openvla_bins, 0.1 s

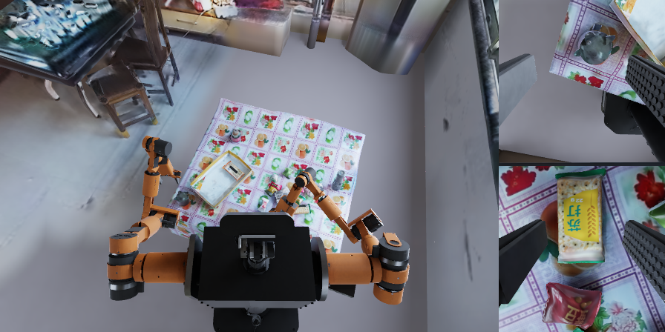R 132 296 1395, -25 71 65, -74 -58 35, 62. L -378 77 1353, 1 51 86, 100 -1 -1, 72. Camera 1418, -2 -49 -87

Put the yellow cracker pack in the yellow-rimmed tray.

128 132 132 128 128 128 217 128 128 128 128 128 128 253
